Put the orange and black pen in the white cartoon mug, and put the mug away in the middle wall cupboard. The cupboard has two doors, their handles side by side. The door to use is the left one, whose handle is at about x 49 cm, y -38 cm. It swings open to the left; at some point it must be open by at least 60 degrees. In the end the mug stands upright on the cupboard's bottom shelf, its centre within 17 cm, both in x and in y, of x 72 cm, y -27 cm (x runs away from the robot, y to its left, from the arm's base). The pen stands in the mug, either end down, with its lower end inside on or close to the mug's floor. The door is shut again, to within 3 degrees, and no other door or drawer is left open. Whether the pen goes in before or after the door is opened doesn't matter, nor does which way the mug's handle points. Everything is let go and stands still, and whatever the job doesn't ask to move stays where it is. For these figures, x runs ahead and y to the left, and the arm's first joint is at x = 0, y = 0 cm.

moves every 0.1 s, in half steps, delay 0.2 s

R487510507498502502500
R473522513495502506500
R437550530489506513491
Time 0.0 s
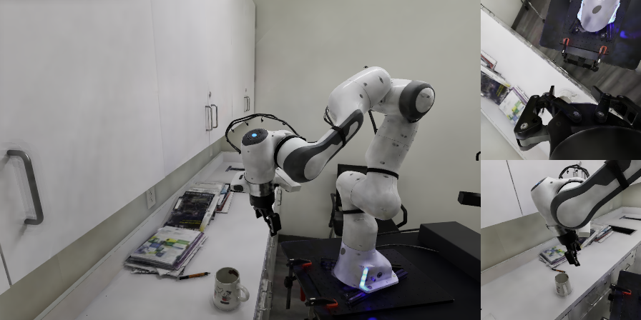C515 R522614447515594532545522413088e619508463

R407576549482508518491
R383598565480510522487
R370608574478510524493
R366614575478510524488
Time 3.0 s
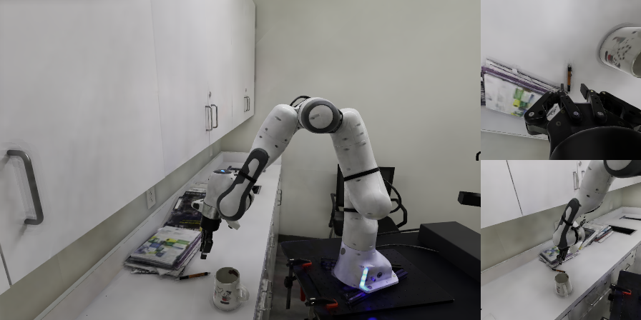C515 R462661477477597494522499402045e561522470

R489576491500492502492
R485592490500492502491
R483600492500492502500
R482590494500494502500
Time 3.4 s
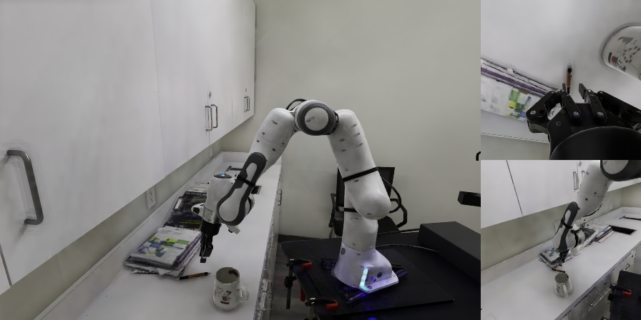C515 R462667476476597494525500403037e557525471

R484576496
R486556499
R488542499
R490526499
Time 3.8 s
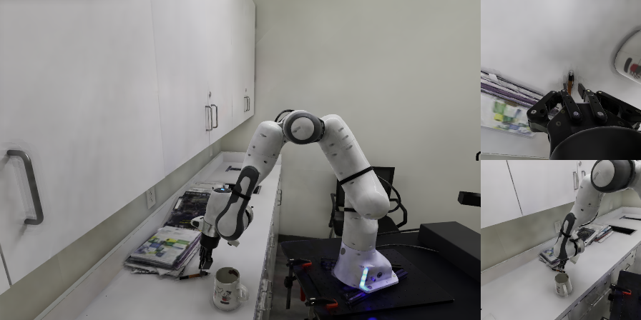C515 R461680475476597493527500404033e549533474

R492516499
R500500500
R500500500
hold
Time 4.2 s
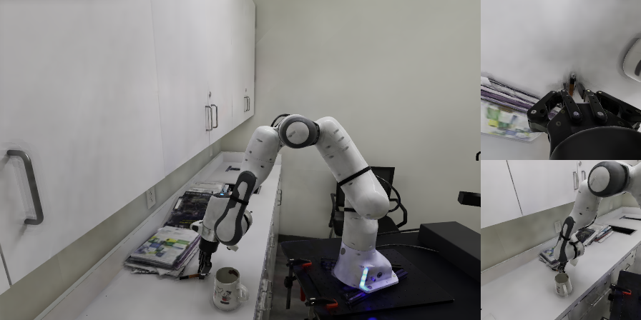C515 R459684475475597493527500404033e546536475

hold
R502498500500500500467
R502498498500500500467
R502498498500500500471
R504500498500500498481
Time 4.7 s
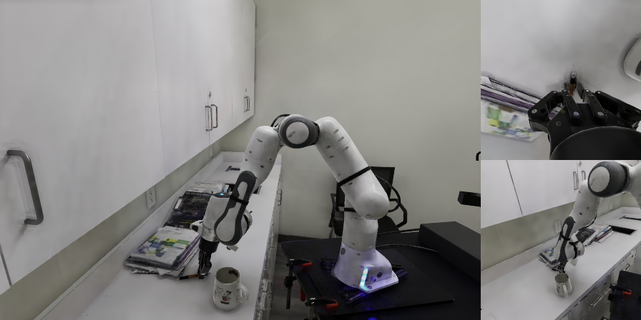C515 R459684475475597493527500404025e546536475

R504500498500500498484
R504500498500500498484
R504500498500500498484
R504500500
R504500500
R504500498
R504500500
R504500500
R504500498
R504500498
R504500498
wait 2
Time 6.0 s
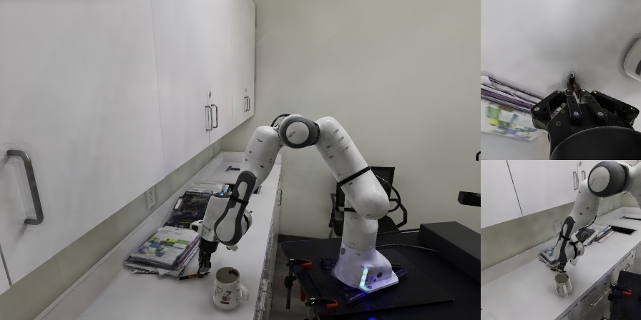C515 R459684475475597493527500404016e546536475

hold
hold
hold
R508484499
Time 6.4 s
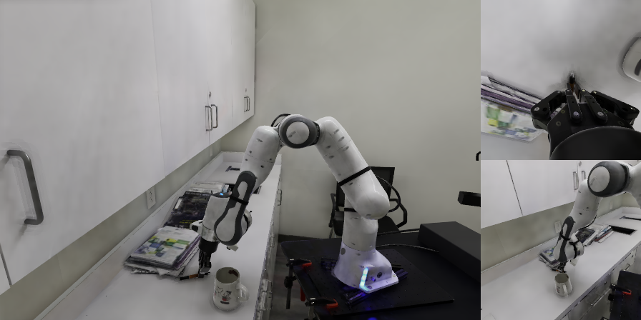C515 R459684474476597493528500404016e546536474

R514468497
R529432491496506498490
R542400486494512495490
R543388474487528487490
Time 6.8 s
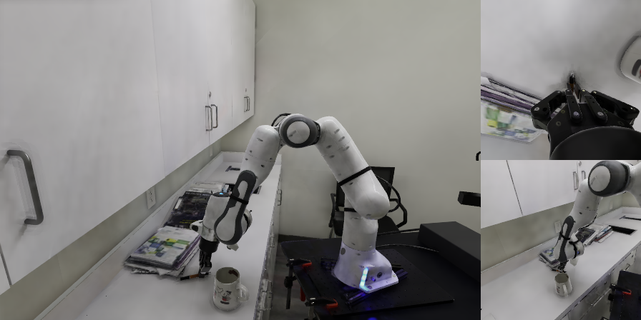C515 R460683474477597492527499404016e548535474

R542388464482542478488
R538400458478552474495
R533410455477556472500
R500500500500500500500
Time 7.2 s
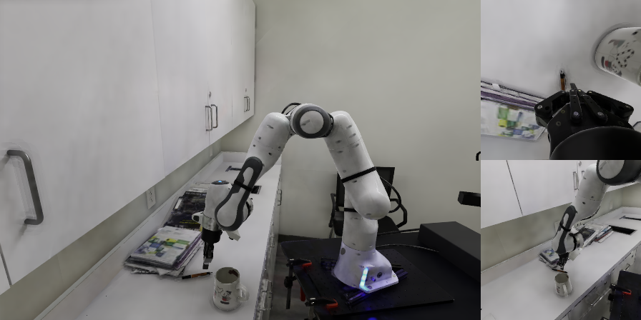C515 R467669469487598487510489401001e556526471

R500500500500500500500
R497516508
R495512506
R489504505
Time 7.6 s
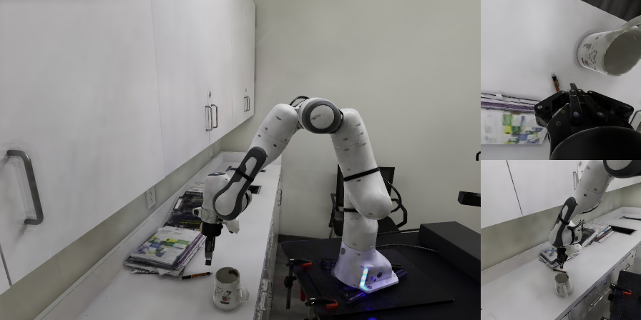C515 R469665467491598485503485401001e561522469

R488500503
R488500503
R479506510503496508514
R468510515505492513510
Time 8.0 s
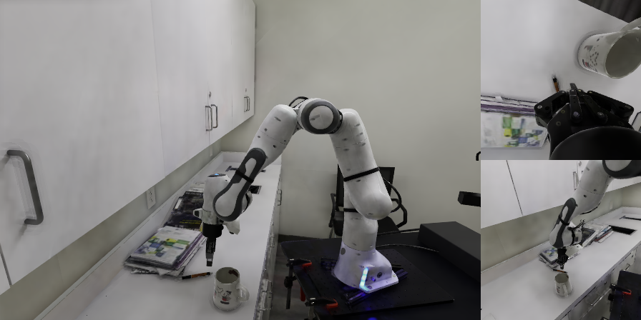C515 R470666467492598485503485401001e560523469

R441522528512482521517
R420536540517472530509
R409552543519466532514
R408562541519466532506
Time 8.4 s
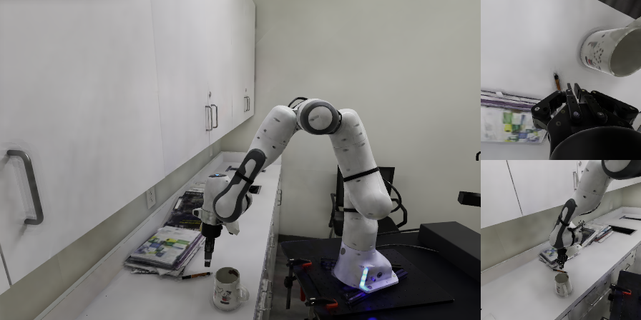C515 R467666468487598487507488401018e559524469

R423568529514472525500
R434566516510480519500
R449552507507486515500
R456536502505488511500
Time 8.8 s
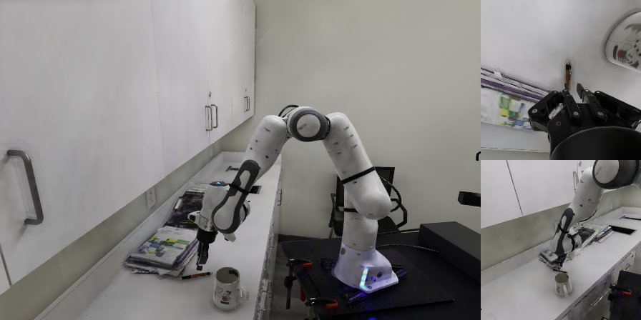C515 R457675473476597493522498402028e551531471

R464520500503492510500
R470508503501494508500
R474502503501494508500
R478500504501494508500
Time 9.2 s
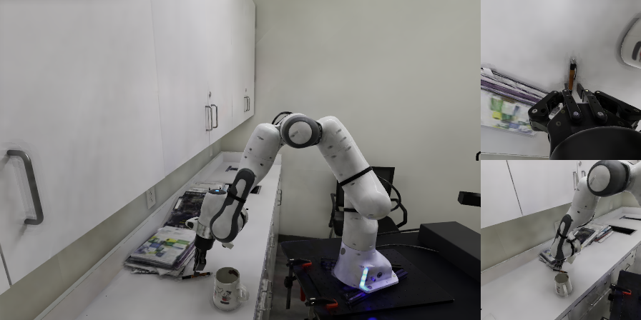C515 R455680473475597494524500403028e547535472

R480500504501494506500
R481500504501494506500
R483502504501496506500
R488502503
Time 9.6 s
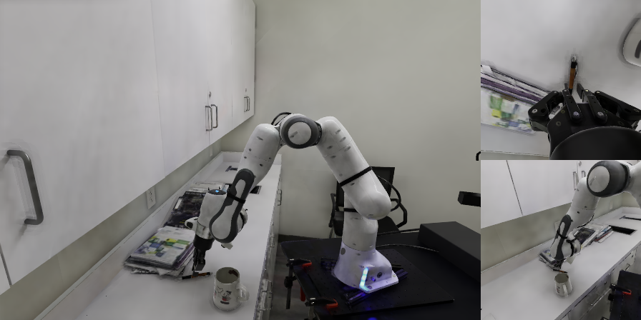C515 R454680473474596494525500403028e546536472

R494502501
hold
hold
hold
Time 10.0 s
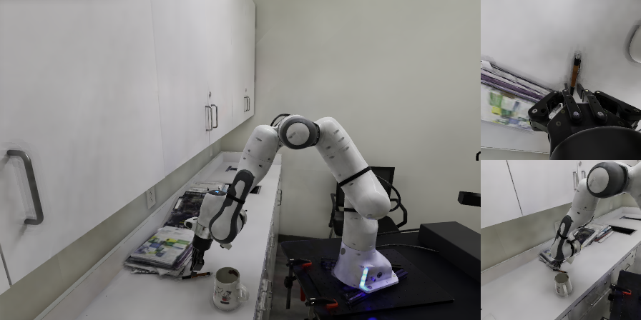C515 R452680474471596494526501404028e546537473

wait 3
R506504499498502498500
R509508495498502496500
R511516495498504496500
R511522493499504494500
R509522495498504496500
R507520495498504496500
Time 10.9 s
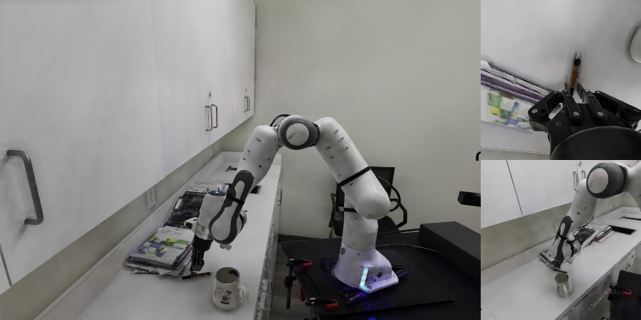C515 R452681474472596493527501404028e545537473

R502514496
R498510496
R498506496498504498472
R498506498498504498472
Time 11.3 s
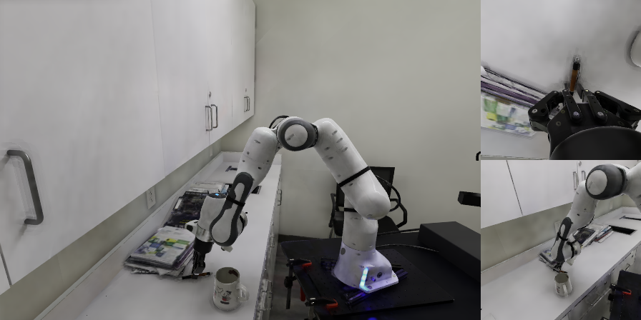C515 R453683473473596493527501404028e544538473

R498504496498504498476
R498504496498504498486
R500504496498504498489
R500504496498504498489
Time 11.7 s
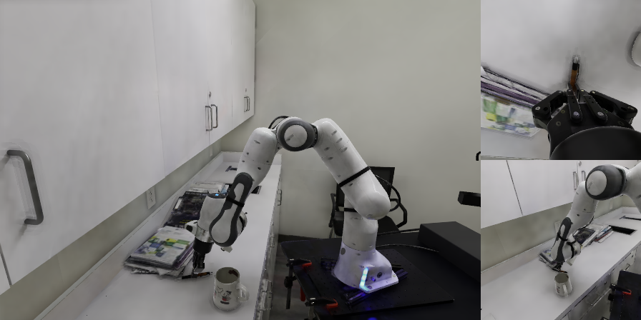C515 R453683473473596493526500404011e544538473

R502504496500502498489
R502504496
R504504498
R504504500
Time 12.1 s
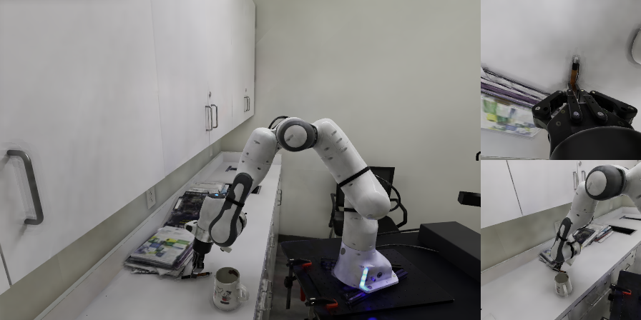C515 R453683473473596493525500403011e544539473

R504504502
R504504502
R504504502
R504504502
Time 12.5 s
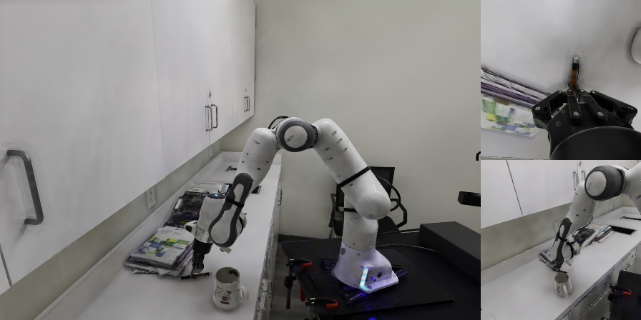C515 R452683473473596493525500403011e544539473

R504504502
R504504502
R504504502
R506504503
R504504502
R506504503
R506504503
R506498503
R508492501
R514474501
R520458502
R528434497496506496490
R535410493494510495490
R542396482487524487490
R549392475482536480490
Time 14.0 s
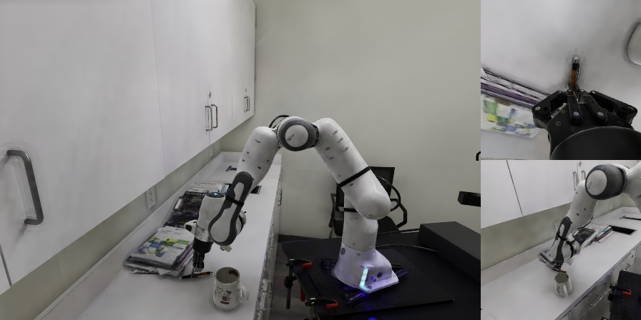C515 R454682473475597493524499403011e545537472

R553396467478548474490
R554402463477554472490
R554410461475558469490
R552414463473560469490
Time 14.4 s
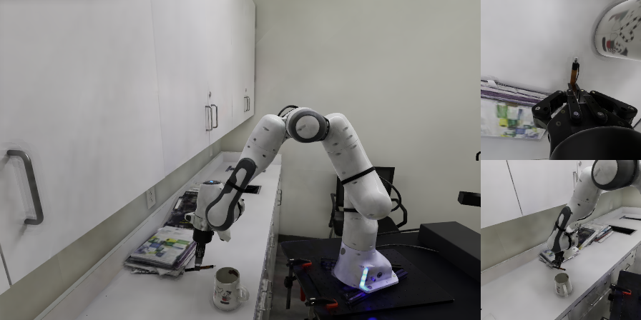C515 R458671469485598487505488401011e552529470

R548416464473560469490
R542416466473560469490
R538416466473560469490
R536418465473560469490
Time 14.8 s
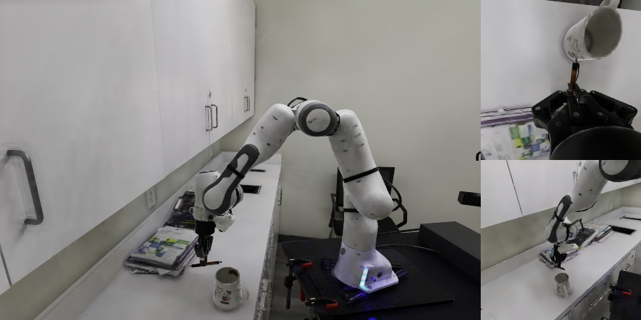C515 R465662463497597476473476407011e559524468

R536418465473560469490
R536418465473560469490
R538418466473562469490
R537418467471562469490
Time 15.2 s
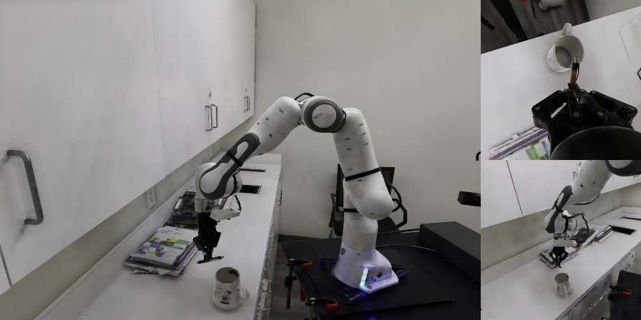C515 R471653457505593463442472423011e563521468

R539420470471562469490
R543424470471562467490
R549436471473562467490
R553446467473562467490
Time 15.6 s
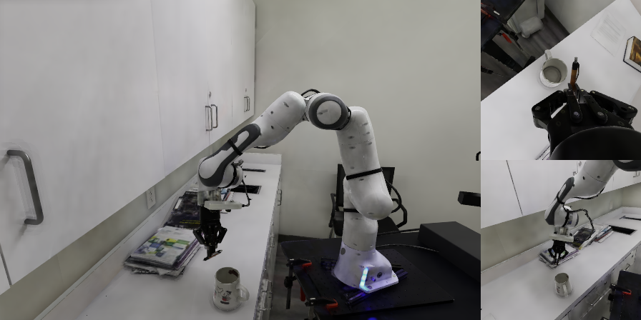C515 R474643451507585447418475449011e567518469

R558464465473560467490
R562478464475560467490
R557488467479554470490
R555492473480548474490
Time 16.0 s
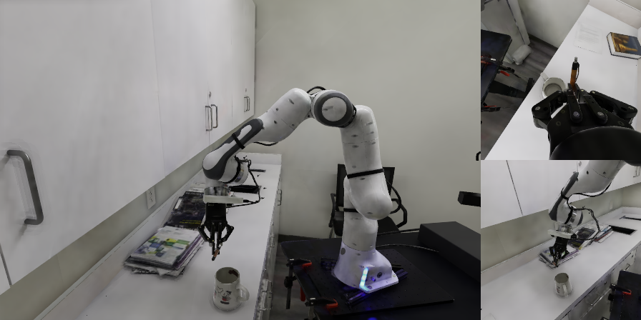C515 R479638445503575434403486479011e571516469

R544490484486536483490
R533488491491528487490
R524486500497518494490
R518484506500512498490
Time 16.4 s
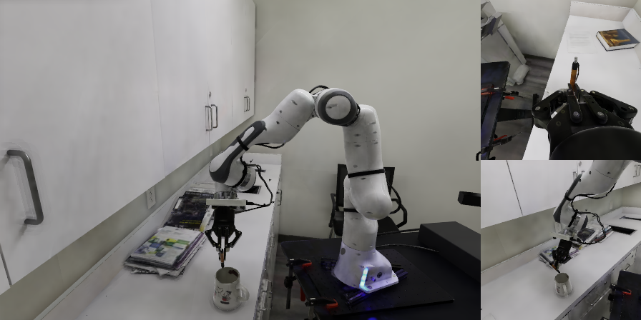C515 R485639440498567426400498500011e574515469

R513484509502508500490
R511486509502508500490
R511486509502508500490
R511486509502506502490
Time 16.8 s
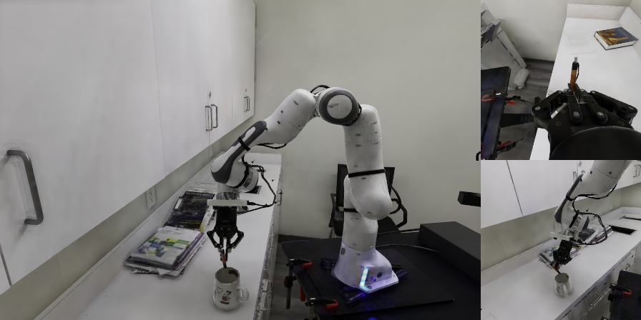C515 R486639439497566425400501504011e575514469

R511488509504506502490
R507492507
R504496502
hold
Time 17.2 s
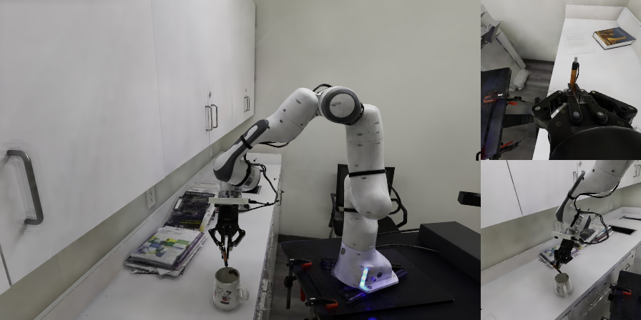C515 R487637440495566425400500507011e577513469

R498504498
R496506500
R496506502
R496504502
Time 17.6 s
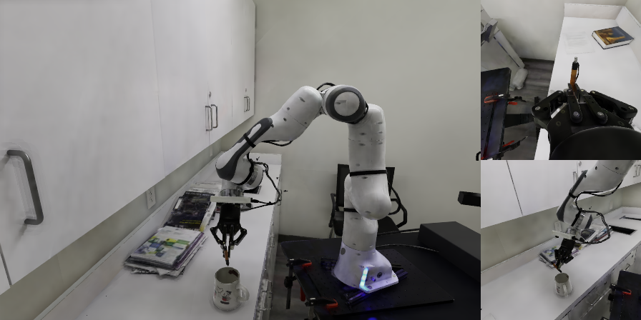C515 R488636440494567426400500508011e580512468

R496504502
R496504500
R496504500
R496504500
R496504500
R494502501
R494502501
R494500501
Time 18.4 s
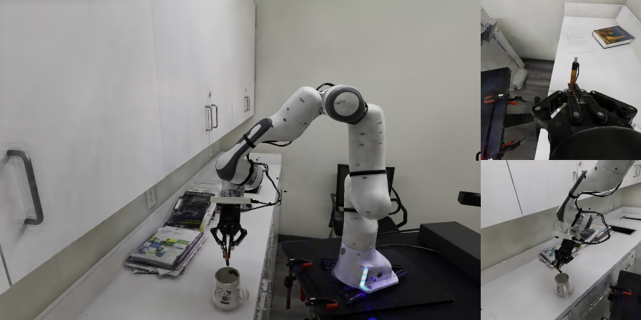C515 R488637440494567426400500508011e579513468

R494498501
R496498500
hold
hold
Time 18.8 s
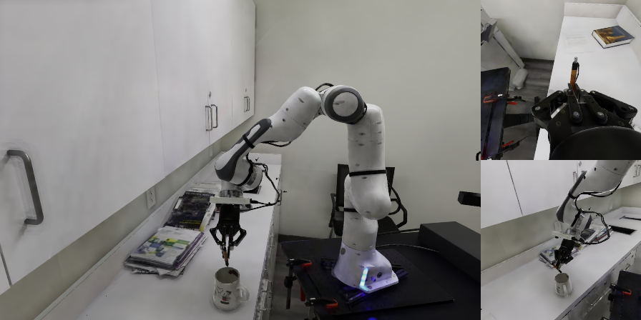C515 R487637440494567426400500508011e579513469

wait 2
R502512500
R502524500
R504554502
R502582504
R501600506
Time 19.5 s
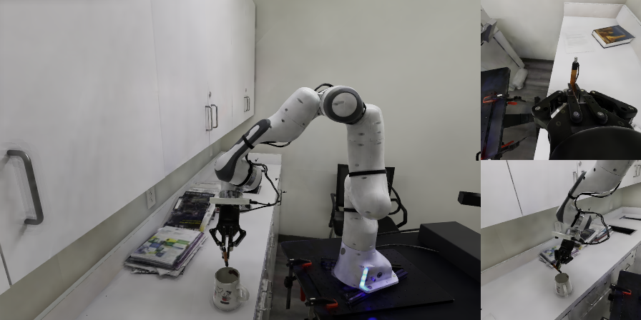C515 R487638440494567426400500508011e577514469

R501610506
R497598506
R496582504
R492556503
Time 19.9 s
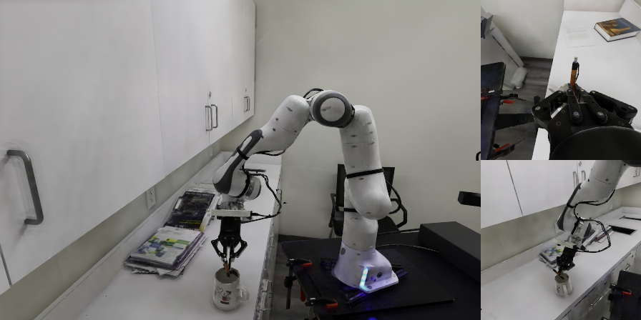C515 R489651441494567426400501508011e569517470

R492538501
R492518501
R494508499
R496502500500498504515
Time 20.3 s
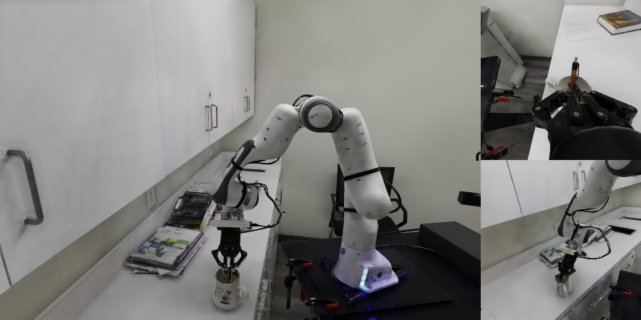C515 R488661442495567426400502508011e562522471

R496500500500498504515
R498500500500498504515
R500500500500498502506
hold
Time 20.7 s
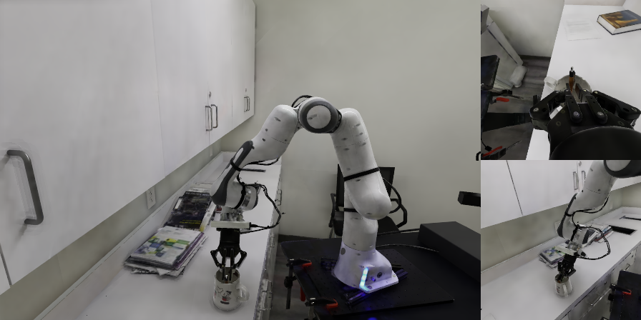C515 R488661442495567426400501508023e561522471

hold
hold
hold
hold
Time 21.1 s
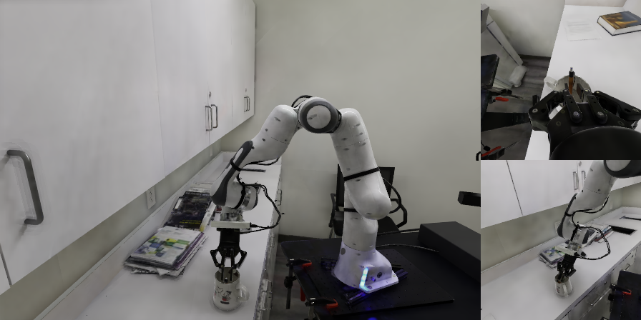C515 R488661442495567426400500507026e561522472

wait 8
R500492504
R501482510
R502458522
R504434537502498500500
R505406555511492507506
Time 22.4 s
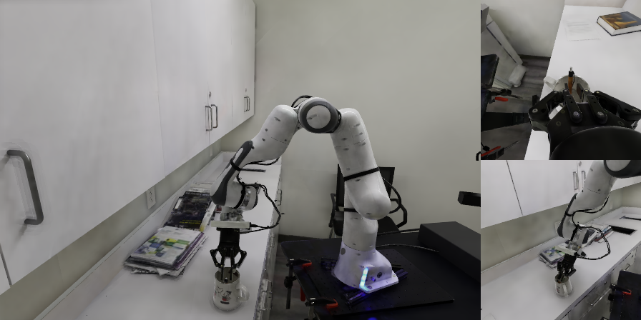C515 R487661442495567426400500507026e562522472

R505384569519486510506
R504368581532478517506
R506360587542470522500
R505358591548466527500
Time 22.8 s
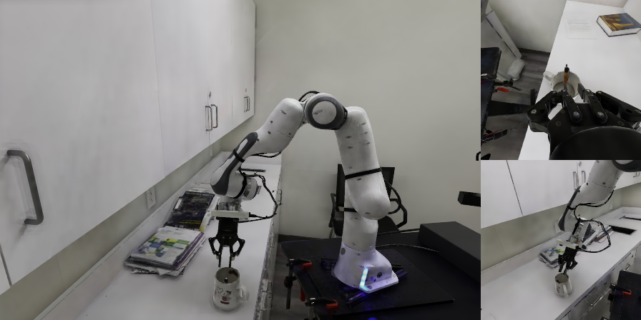C515 R485652451495572431400494502033e568518472

R503362593551466529500
R503368597553466531505
R501374597553468531505
R503376597553468531505
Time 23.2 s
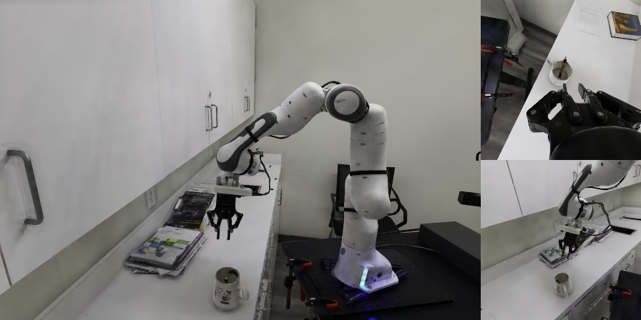C515 R483633465494586449404482480035e584511470

R503376597551468531500
R504372599551466531500
R504368599549466531500
R506364599549466529500
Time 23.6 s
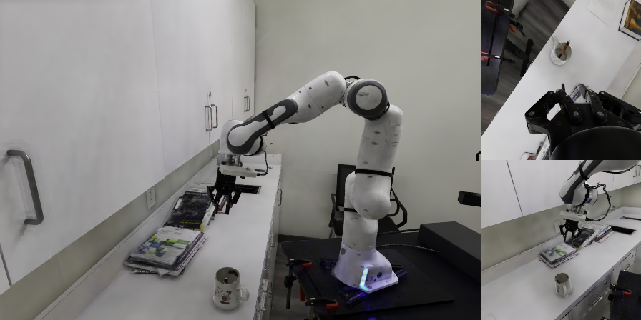C515 R481615480486595472413475459041e598508467

R506360599547466529500
R509358597545466529500
R509354597546466527500
R511352596544468526500
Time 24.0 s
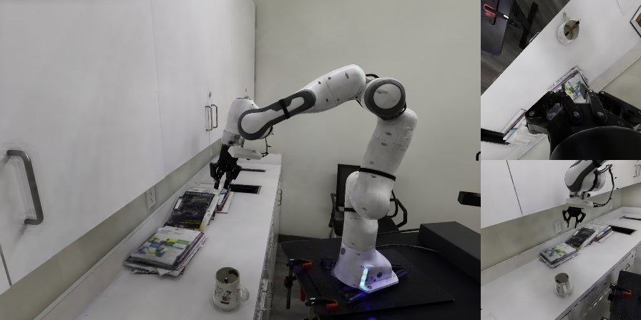C515 R480595495474596493425475439041e610508465

R511348596544468524500
R511346594542470524500
R511344594542470522500
R509346591540472522500
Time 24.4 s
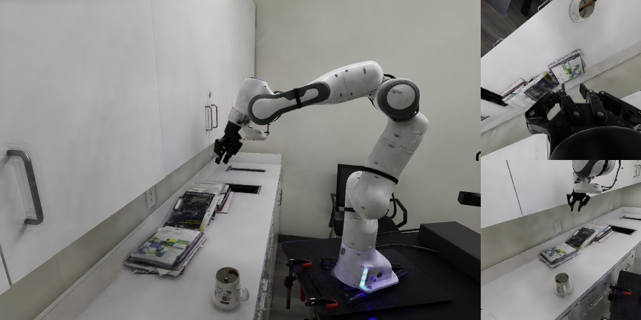C515 R480572508460591509439481423041e619508463

R509348591540472522500
R508366581534474517500
R507386571531478515500
R503418551523482510500
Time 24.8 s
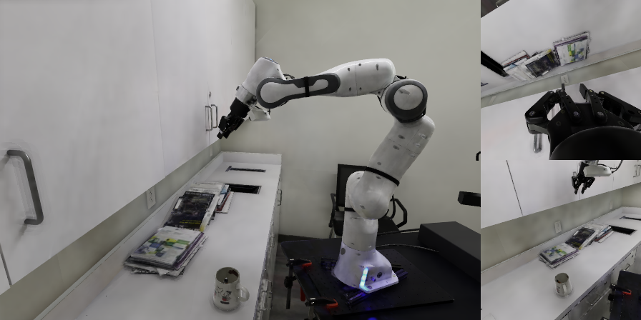C515 R481549522447582520452491413041e625509462

R500444536517486508500
R498470520512490503500
R499486510506494501500
R500496504
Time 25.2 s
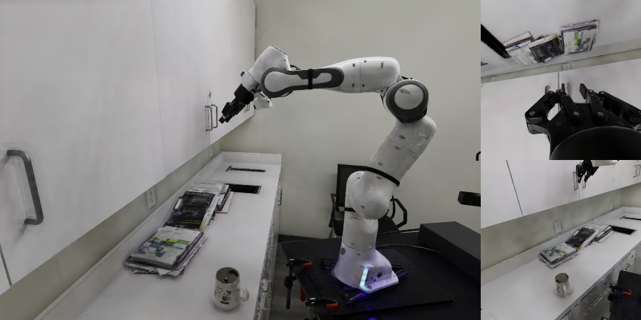C515 R481536529440576525459498409041e627510463

R500498504
R500498504
R500498504
hold
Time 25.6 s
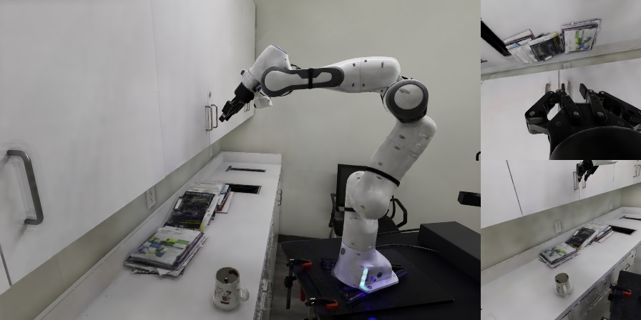C515 R481535530440576525460499408041e627510463

hold
hold
hold
hold
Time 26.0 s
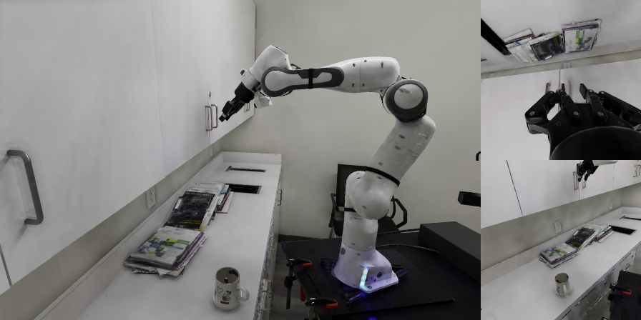C515 R481535530440576525461500408041e627510464

hold
R494502503
R487504505
R471508513
R454510520
R441512526
R431514531
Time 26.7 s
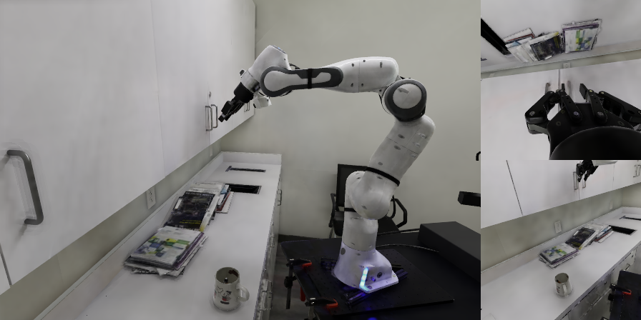C515 R480535531440576525461500408041e625509464

R433512530
R439510526
R452506517
R463502510
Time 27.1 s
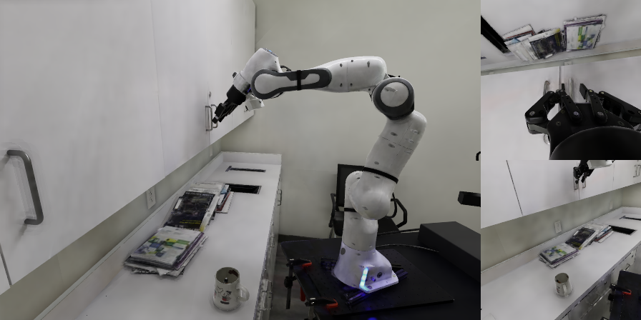C515 R473537535441576526461502408041e618508467

R475498506
R484496500
R490496499496500504460
R492498497496500504460
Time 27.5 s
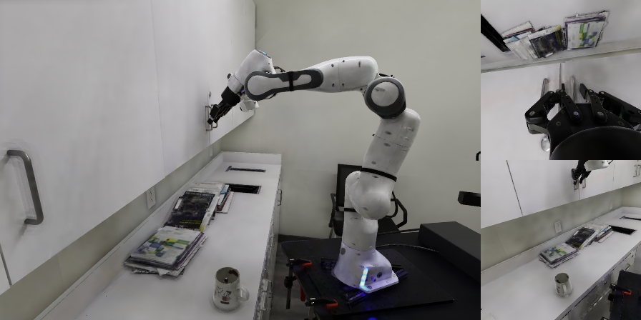C515 R468538537441576527461502408041e613508468

R492498497496500504463
R492500497496500504472
R494500497498498504482
R496500500498500502492
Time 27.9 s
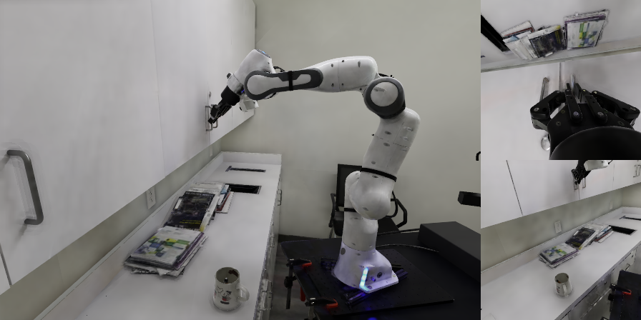C515 R468538537441576527461501408013e613508468

R496500500500500502491
R496500502500500502491
R496500502
R496500502
